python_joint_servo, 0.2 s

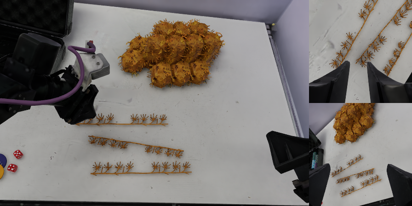R joints 8 17 59 -61 13 44, 135 -297 310, 95 -9 -31, -27 -76 -59, 91. L joints -29 86 60 -24 27 17, 294 67 144, 28 -68 -68, -86 -50 14, 31. Camera 3 1 717, 47 -14 -87, -5 -99 13
right.servo_j([0.144, 0.301, 1.029, -1.058, 0.234, 0.760])
right.gripper.move(0.091)
left.servo_j([-0.505, 1.496, 1.055, -0.425, 0.479, 0.300])
left.gripper.move(0.031)

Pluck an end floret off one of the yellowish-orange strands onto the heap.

left.servo_j([-0.549, 1.746, 1.143, -0.226, 0.697, 0.602])
left.gripper.move(0.028)
